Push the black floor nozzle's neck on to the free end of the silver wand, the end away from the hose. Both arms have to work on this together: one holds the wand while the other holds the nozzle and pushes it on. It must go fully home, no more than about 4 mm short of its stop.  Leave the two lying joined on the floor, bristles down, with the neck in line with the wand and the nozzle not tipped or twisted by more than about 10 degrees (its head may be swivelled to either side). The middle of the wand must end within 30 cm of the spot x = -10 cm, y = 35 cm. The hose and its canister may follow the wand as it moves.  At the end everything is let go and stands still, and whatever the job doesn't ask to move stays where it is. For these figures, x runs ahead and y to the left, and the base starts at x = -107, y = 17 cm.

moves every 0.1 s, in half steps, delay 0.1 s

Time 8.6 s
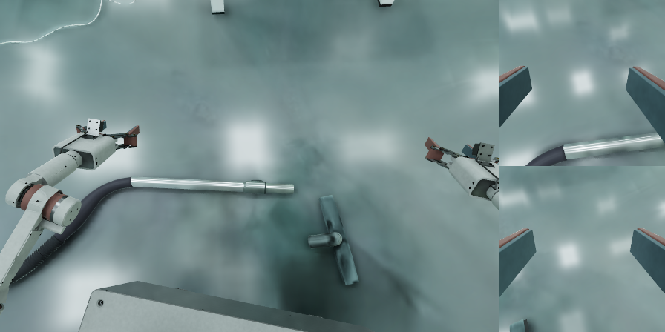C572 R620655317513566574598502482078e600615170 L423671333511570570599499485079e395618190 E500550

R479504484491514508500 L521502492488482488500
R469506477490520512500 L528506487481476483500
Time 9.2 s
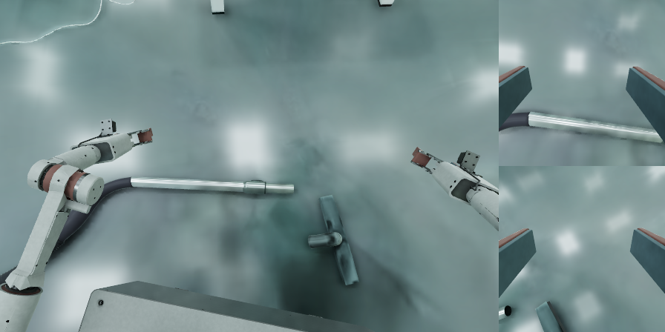C572 R611659308520576561591509459078e584616173 L432674328507582557597481515079e414617195 E500550

R434538449487526517500 L560528473474470480500
R434540449487526517500 L564530474476470478500
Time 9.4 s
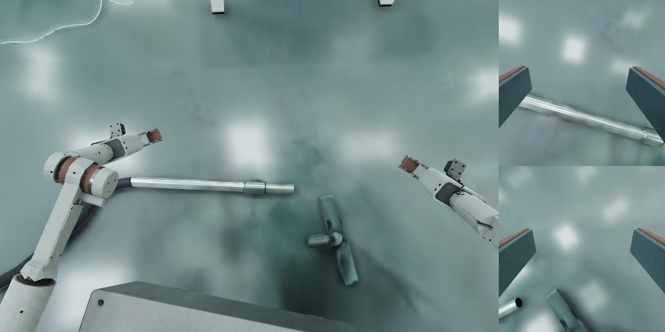C572 R604663302522581555585512449078e576615172 L438677325507587549593476529079e418616198 E500550

R433546445484526515500 L566532472475468476500e530490529
R431546445484526515500e462494491 L566536470473468476500e512492532
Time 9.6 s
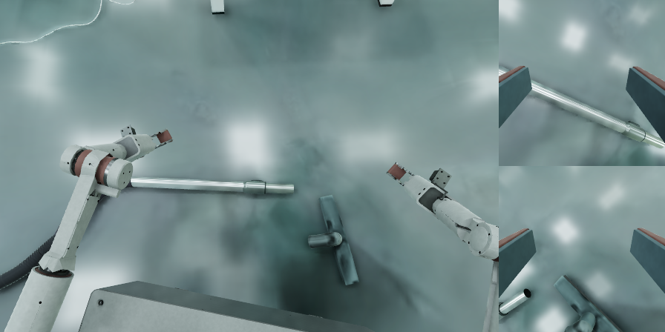C572 R598667297522585549579514440078e569614172 L445681322510590542586471542079e424615201 E500550

R429550444487526517500e474496489 L562538472474468480500
R433550445486524515500 L566538472474468478500
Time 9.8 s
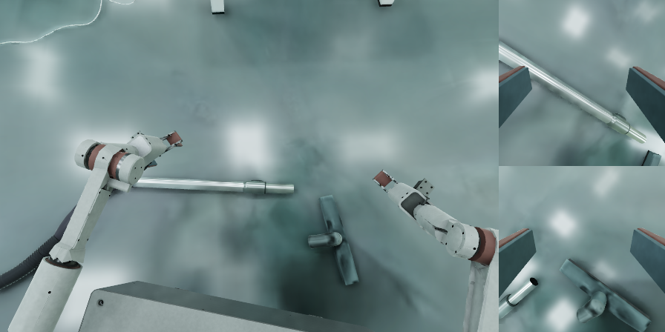C572 R591672291521588542571515431078e564613171 L451685318512593534577469556079e426614204 E500550

R435554445484524515500 L566540472476468478500e509492529
R434554449484526515500e485496497 L562542472476468478500e493496530
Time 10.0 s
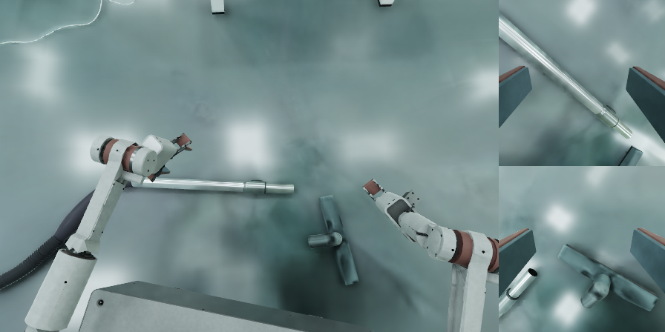C572 R585678285520592535563515424078e561613170 L459689315517595527567469568079e430612207 E500550

R440554450484526515500e500500500 L554544472474470480500
R447552453486524513500 L556540475474468478500
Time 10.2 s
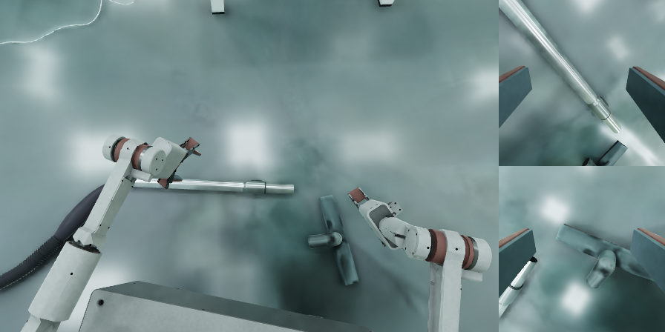C572 R576684279517595527554514417078e559612169 L465694312521596520556471578079e430611210 E500550

R449552456486526515500 L555538478474468478500e496492531
R450550460485526517500e504500511 L551540480474468478500e480496534
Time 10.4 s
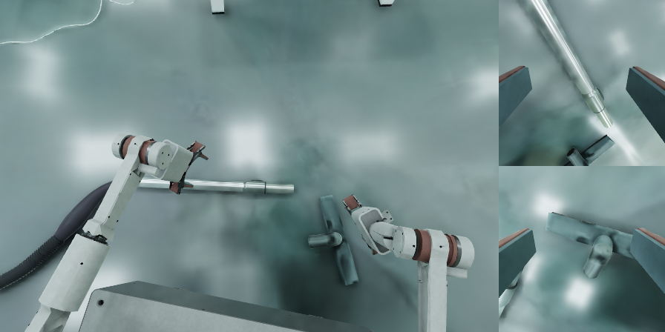C572 R572690274515597521545512411078e558612170 L471698309528595513543476587079e432610213 E500550

R459546467484526515500e522504518 L540538485476470480500
R473544474486524513500 L538534487476468480500
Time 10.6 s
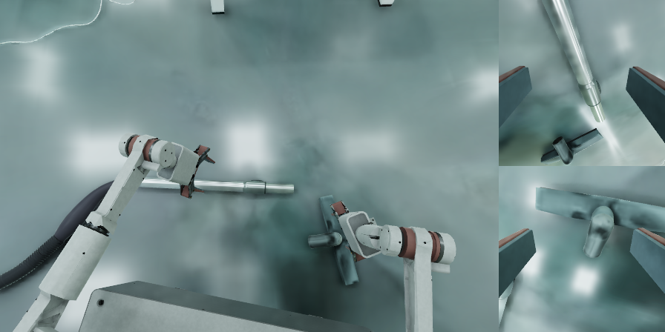C572 R565695269510599513535509407078e557612171 L476703307534594508530481593079e431609217 E500550

R480536481488522512500 L531528490478472482500e481494532
R483530487490520512500 L523524494481476483500e467498532
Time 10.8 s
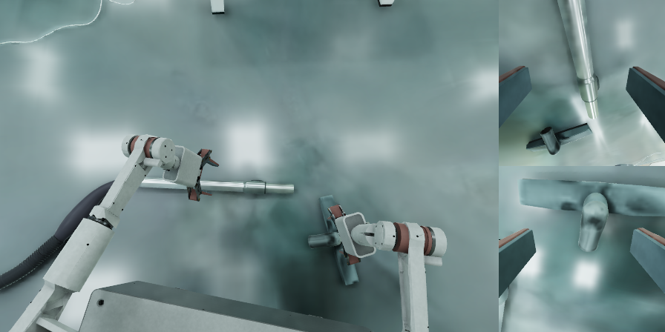C572 R564699267507599508526506404078e559611173 L481706306540591504518488598079e431608220 E500550

R491522494492516510500e528504521 L509522496486482488500
R495518495493514507500e536506520 L508516499488484490500
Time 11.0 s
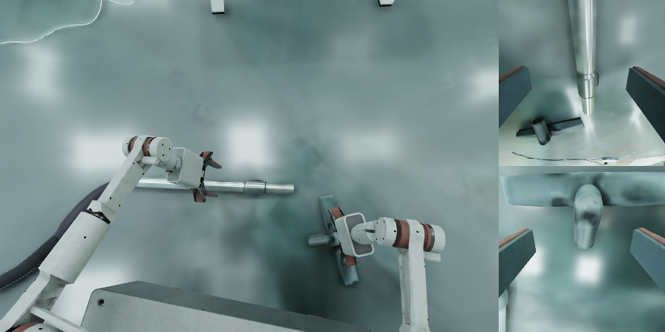C572 R561702265502600504519503402078e560611175 L483709305545589501509494599079e428608223 E500550

R504512499494508503500 L506508501490488492500
R502508500496504503500 L504504501493492495500e474500515
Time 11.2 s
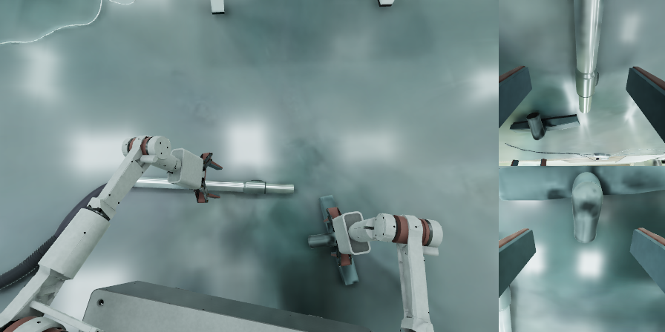C572 R561704265501600501515501401078e562612177 L484710305548587500504498600079e428607225 E500550

Le475504509
Re511502502 L496504499
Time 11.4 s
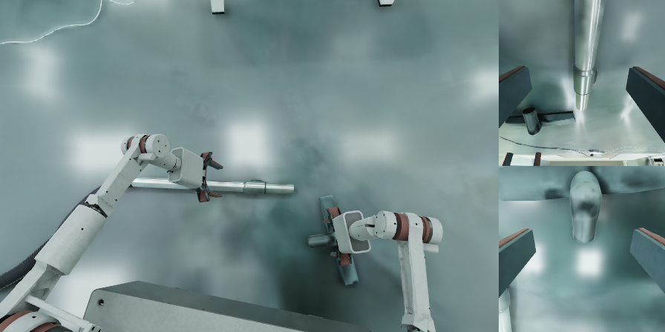C572 R561704265500600500514500401078e563612178 L484710305550587500501500600079e426607226 E500550

Re511502502
hold
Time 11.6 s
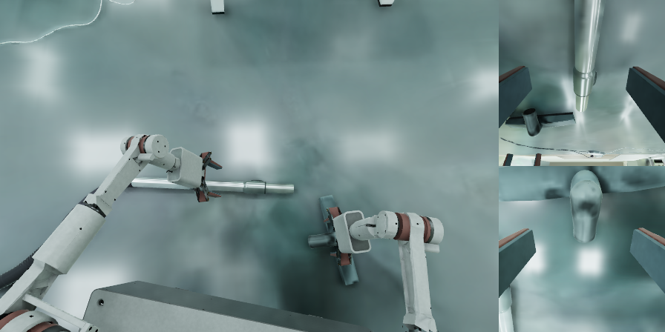C572 R561704265499600500513501401078e564612178 L484710305550587500501500600079e425607226 E500550

hold
hold
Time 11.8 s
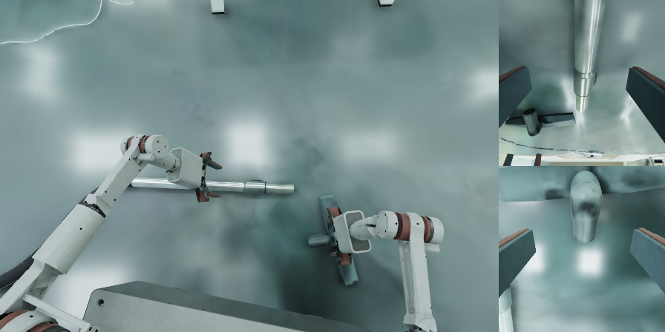C572 R561704265499600500513501401078e564612178 L484711305550587500501500600079e425607226 E500550

hold
R500510498 L502510500506500499500
R502520498498502500500 L506520499512502500500
R504538497 L514536497518504501500
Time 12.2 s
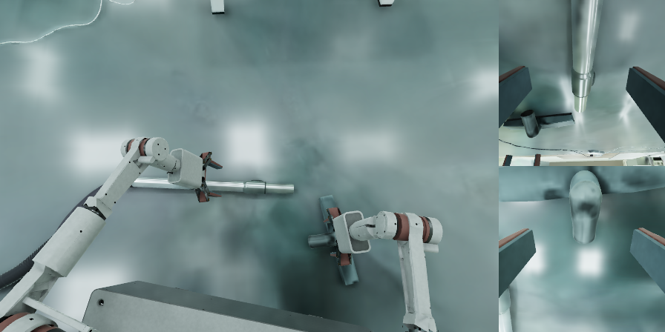C572 R561706265499600500513500401078e564612178 L484712305550587503501497600079e425608225 E500550

R504552499500504500500 L522548500522504500500e484512481
R503556495e526504509 L524550498516502499500e484504499
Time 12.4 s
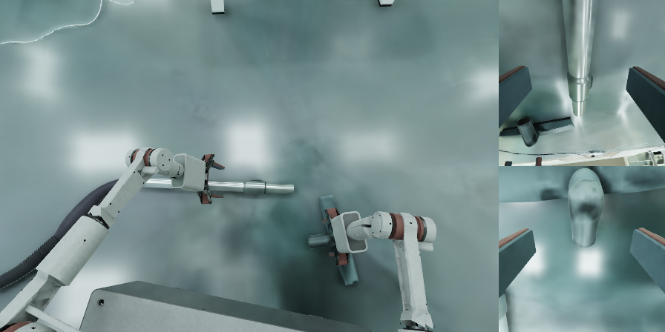C572 R561711265499600500512500401078e565612179 L487716306550586509502488599079e424609222 E500550

R501554496e529502513 L520550500512502500500
R506548499 L521542504506502501500
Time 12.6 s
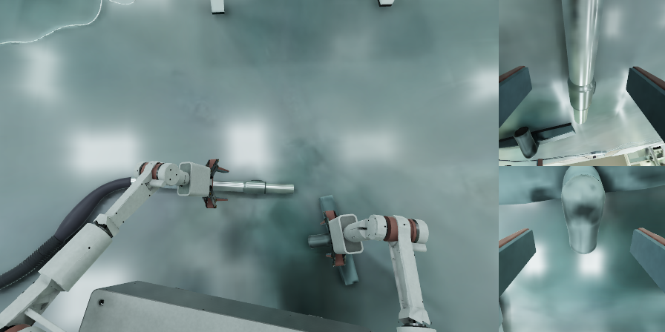C572 R561717264499600500511500401078e567612180 L489722306550585514503483598079e423609222 E500550

R504542499 L521536502
R502534500 L518526509
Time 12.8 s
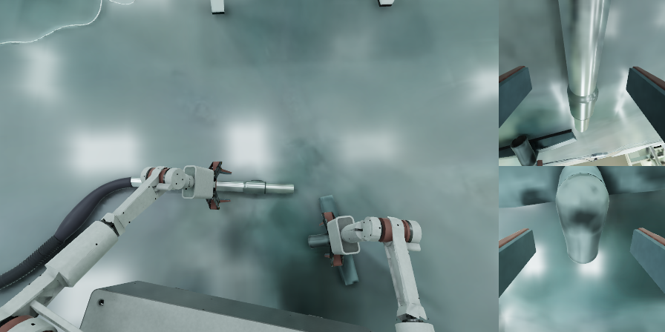C572 R561722264499600500511500401078e569612182 L491726306550585515503481598079e425607226 E500550

R500528498 L515522505e505474550
R500520500 L511514506e502478542
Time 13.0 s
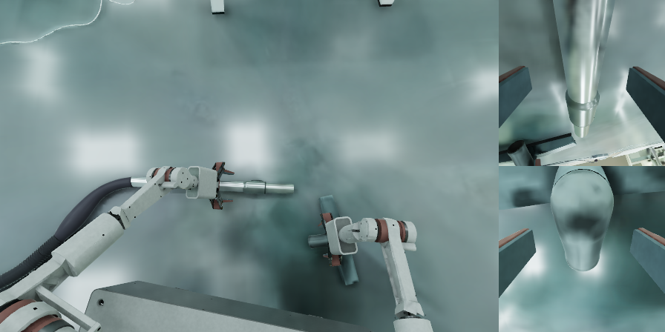C572 R561725264499600500511500401078e570611183 L493729306550585515503481598079e426604231 E500550

R500512500 L503510504
R502506500 L503504504
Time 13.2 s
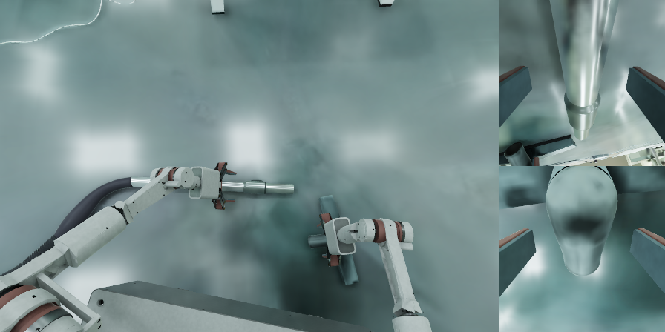C572 R561727264499600500511500401078e570611184 L494731307550585515503481598079e427602235 E500550

Re511502502
hold
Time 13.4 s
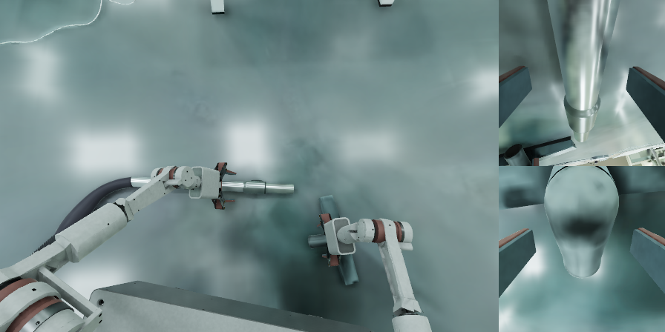C572 R561727264499600500511500401078e570611184 L494731307550585514504481598079e427601237 E500550

hold
hold
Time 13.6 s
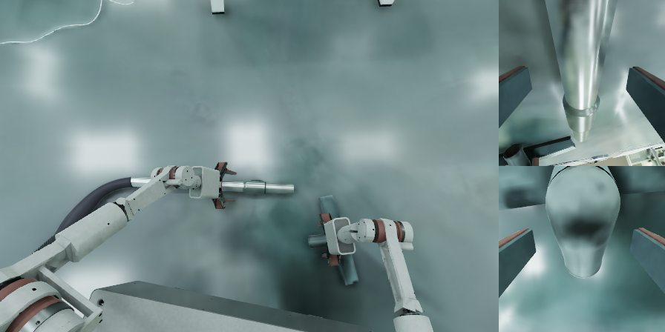C572 R561727264499600500511500401078e571611184 L494731307550585514504481598079e427601237 E500550

hold
R500500500500500500460 L500500500500500500460
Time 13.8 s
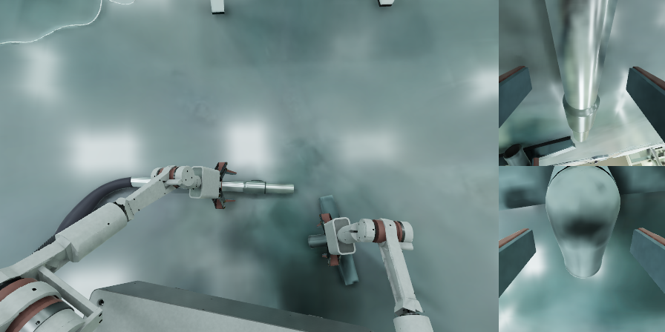C572 R561727264499600500511500401078e571611184 L494731307550585514504481598079e427601237 E500550

R500500500500500500460 L500500500500500500460
R500500500500500500460 L500500500500500500460
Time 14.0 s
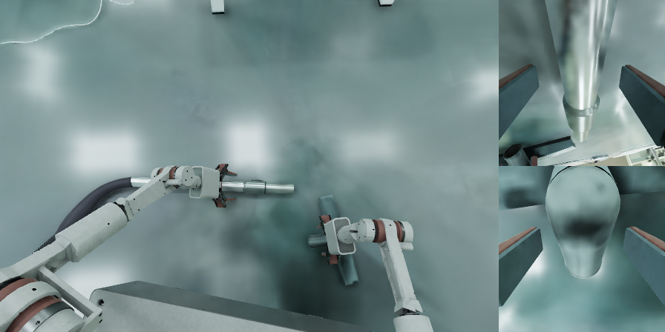C572 R561727264499600500511500401060e571611184 L494731307550585514504481598060e427601237 E500550

R498500500500500500460 L500500500500500500460
R500500500500500500460 L500500500500500500466
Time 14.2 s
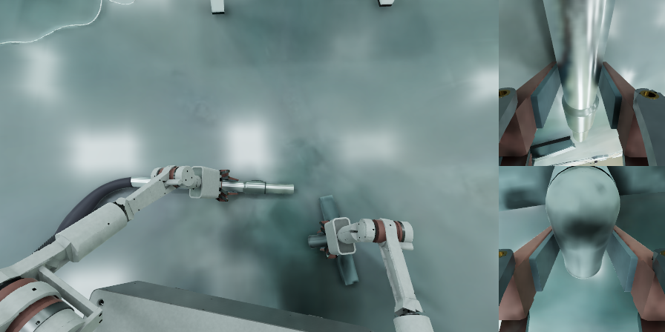C572 R561727264499600500511500401040e571611184 L494731307550585515504481598034e427601237 E500550

R500500500500500500460 L500500500500500500469
R500500500500500500460 L500500500500500500469
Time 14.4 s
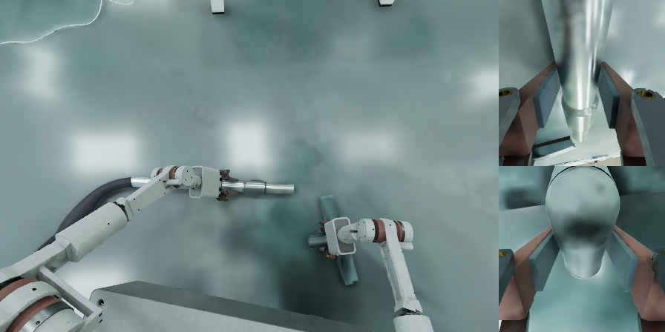C572 R561727264499600500511500401040e571611184 L494731307550585515504481598033e427601237 E500550

L500500500500500500469
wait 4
R500486502 L501494494500500498490
R501472506 L502490487500502498490
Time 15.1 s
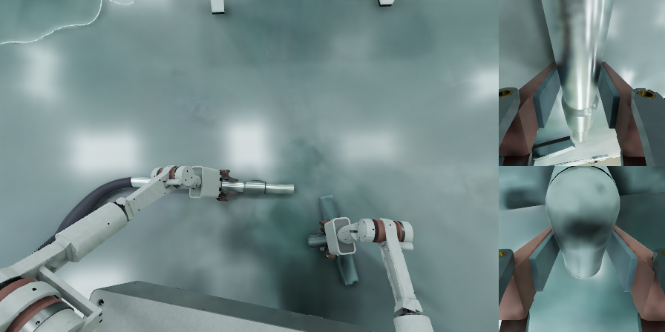C572 R561727264499600499511500401040e571611184 L494731307550585515504481598033e427601236 E500550

R503470514499504508490 L501490484500504498490
R502470520501508516490 L501488484499502496490
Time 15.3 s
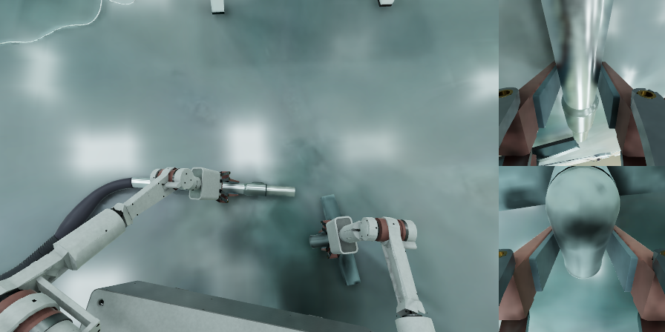C572 R561724265498600499510499401040e571612184 L495729305551585514505481598033e426604233 E500550

R506468533500514524490 L501484482501502496490
R508468543501516528490 L502484475499504496490e467524465
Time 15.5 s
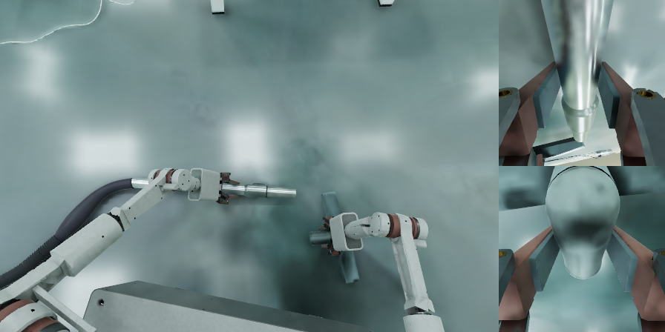C572 R561721267490600499507500400040e573611185 L495728304553584513506481598033e424606229 E500550

R509474551502516530490 L501484473499506496490e464520472
R508480553502514530490 L498484476499506496490
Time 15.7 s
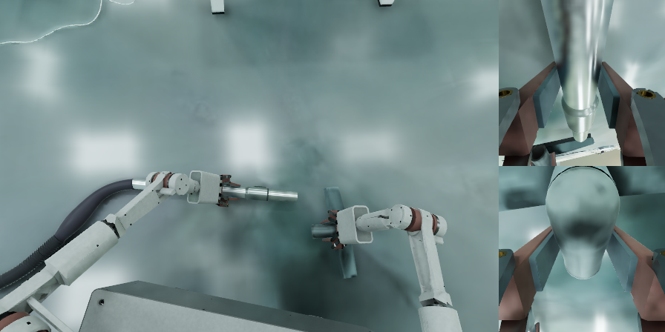C572 R562718272479598501501501400040e576610188 L496726301554583512508481598033e421609226 E500550

R507486550501514528490 L502484475
R504490544501514526490 L500484478499504496490
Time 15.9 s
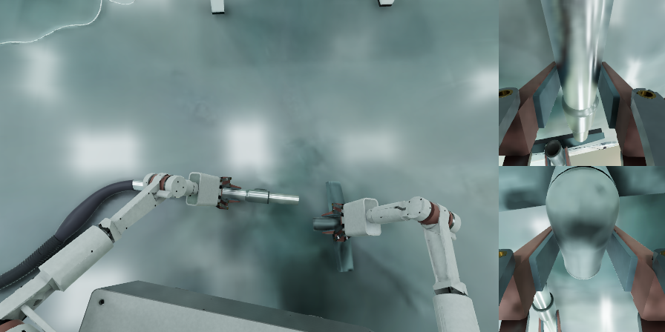C572 R562716277468595502496501400040e580609193 L496724299556582511509481598033e419610223 E500550

R499496529500512522490 L500488480e475510484
R498498523499510518490 L499490486500502498490
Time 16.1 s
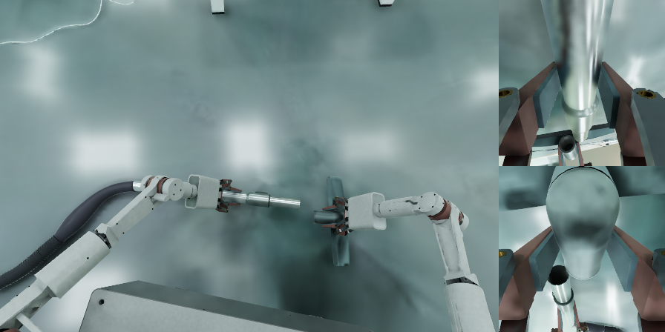C572 R562715281460591504491500400040e584607197 L497722296557581510511481598033e417611220 E500550

R492500514501508514490 L497492486
R490500510500506510490 L500492488500502498490
